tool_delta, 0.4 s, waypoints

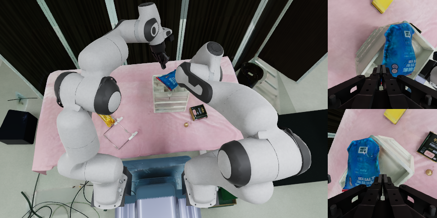R 123 841 619, -23 94 24, 65 34 -68, 1. L 8 838 715, 24 94 -23, 65 -33 -68, 1. Camera 1145, 1 88 47, 100 -1 0

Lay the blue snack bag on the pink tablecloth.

R501495504500499497499 L511498503499500497499
